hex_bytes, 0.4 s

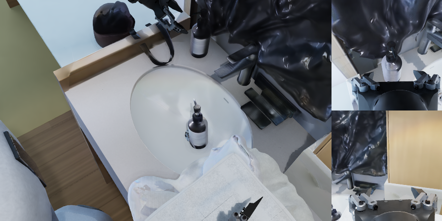R 195 541 131, 62 30 73, 76 1 -65, 90. L 53 679 727, 70 71 10, 15 0 -99, 89. Camera 821, 0 85 53, 100 0 0

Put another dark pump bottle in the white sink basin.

800800800800800800000805804894800800800000
